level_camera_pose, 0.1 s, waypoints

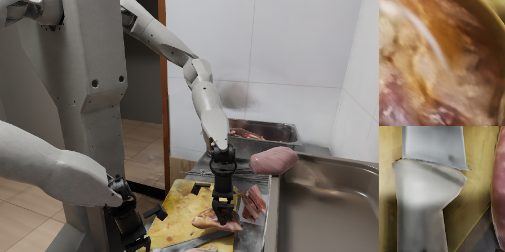R -136 573 515, 28 96 1, 38 -11 -92, 60. L 110 544 622, 0 97 -26, 19 25 95, 70. Base. Head 7 63. Camera 640, 0 34 94, 100 0 0
R466643379528596501538489408060 L528636405500597474519525595070 B500500500 E500500

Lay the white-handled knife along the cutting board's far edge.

R465651379526596501539490408062 L528636406500597475519524595030 B499500500
